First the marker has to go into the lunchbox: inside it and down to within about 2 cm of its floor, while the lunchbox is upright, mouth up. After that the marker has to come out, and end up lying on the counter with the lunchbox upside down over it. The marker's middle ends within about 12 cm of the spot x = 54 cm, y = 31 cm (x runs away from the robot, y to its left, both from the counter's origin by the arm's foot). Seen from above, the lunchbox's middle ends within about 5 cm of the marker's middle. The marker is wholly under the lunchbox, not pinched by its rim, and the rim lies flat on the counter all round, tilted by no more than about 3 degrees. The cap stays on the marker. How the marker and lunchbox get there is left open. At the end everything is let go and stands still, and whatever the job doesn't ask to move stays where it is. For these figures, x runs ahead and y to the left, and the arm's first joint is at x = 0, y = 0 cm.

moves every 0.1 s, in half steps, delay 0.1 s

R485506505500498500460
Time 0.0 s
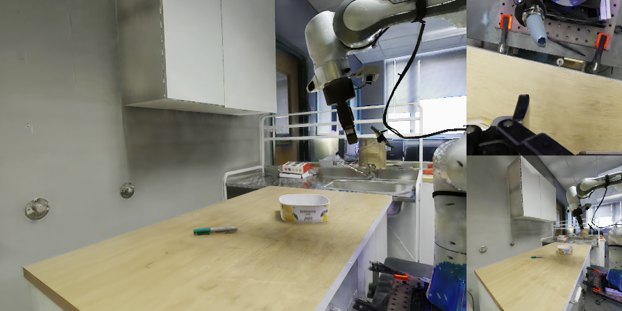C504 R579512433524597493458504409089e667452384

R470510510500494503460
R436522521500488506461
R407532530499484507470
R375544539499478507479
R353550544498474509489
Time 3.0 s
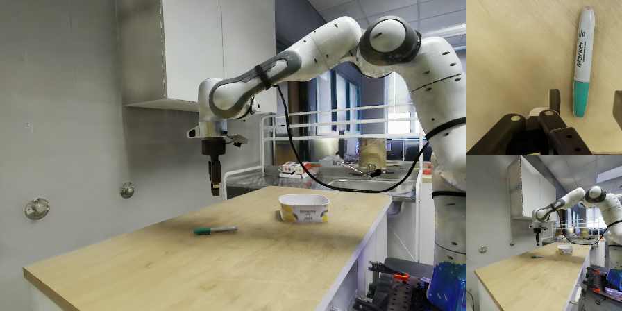C504 R482547465500600500516500401046e592452425

hold
hold
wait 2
R500512497
R500524494
R501554487500504500500
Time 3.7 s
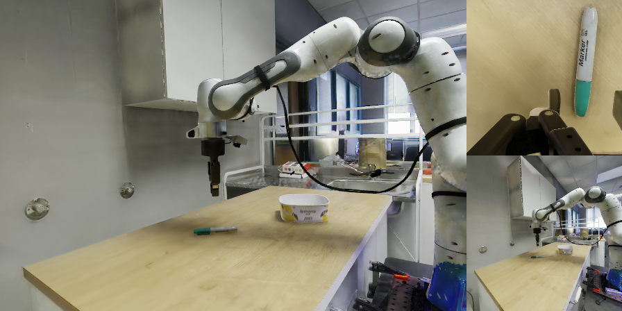C504 R482547465500600500516500401046e591453425

R503580481
R507602477
R510610477501506498500
R510600480501508498500
R512586484501508498500
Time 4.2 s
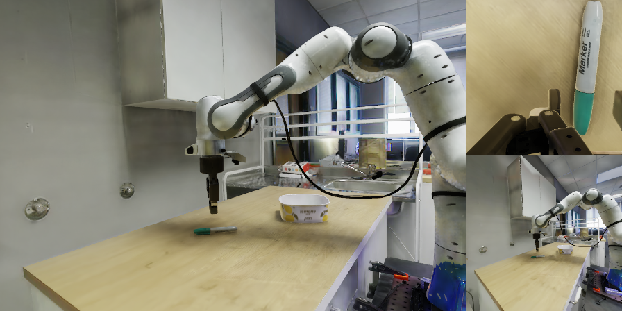C504 R480562463500600500517500401046e588455426

R512566489501506498500
R514550493500506500500
R512536495500506500500
R514528496500506500500
R513516498500506500500
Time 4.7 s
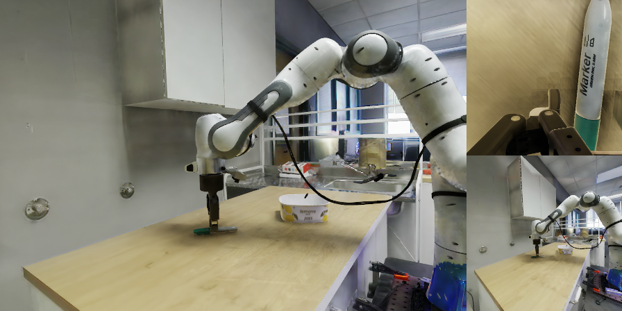C504 R480574461500600499516499401046e584458428

R513510498502506501500
R513504498503506500500
R515502498501506498500
R515500498501506498500
R514500496501506498500
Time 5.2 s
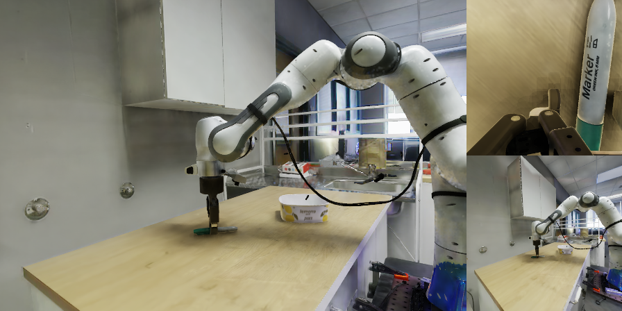C504 R480576461500600500516500401046e583459428

R514500496
R513498498
R510496498
R507494498
R506494500
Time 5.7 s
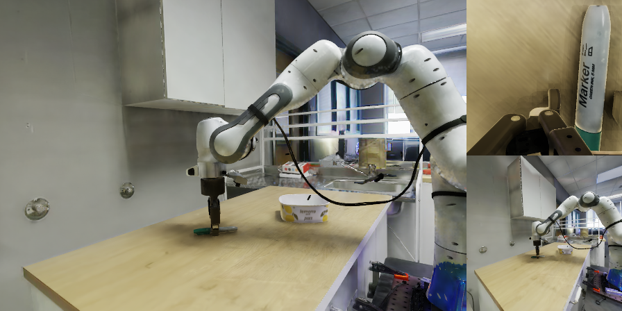C504 R481577461501600500514500401046e583459428

R503494500
hold
hold
hold
hold
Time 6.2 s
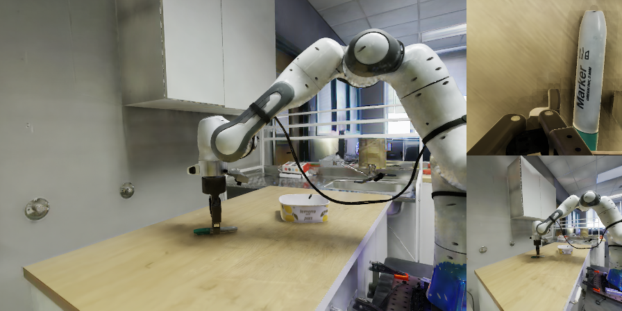C504 R482576461500600500514500401046e584458427

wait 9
R497502500499500502460
R497502500499500502460
R497502500500500500460
R500502500500500500466
R500502500500500500476
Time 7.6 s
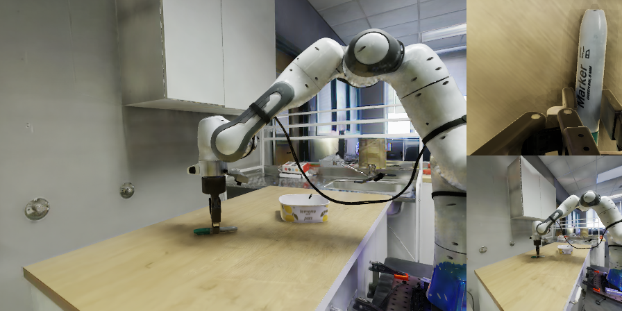C504 R482576461500600500514500401021e584458427

R500502500500500500482
R500502500500500500482
R500502500500500500482
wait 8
R500486500
R500472500500502500490
R500436500500506500490
R500400500500510500490
R509356502498514499490
R523326501497520497490
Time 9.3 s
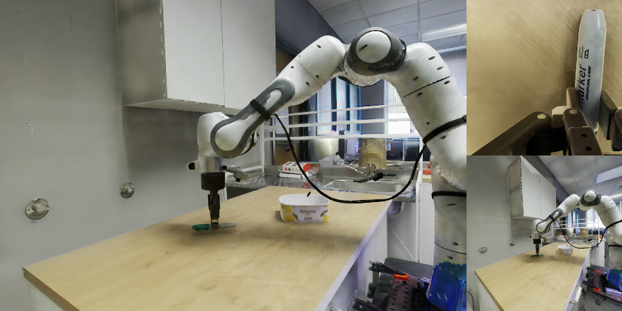C504 R481571462499600501512501401018e586456426

R557330510497528497490
R590344518496538499490
R628388527494544498490
R655428532493548499490
R674458533493550499490
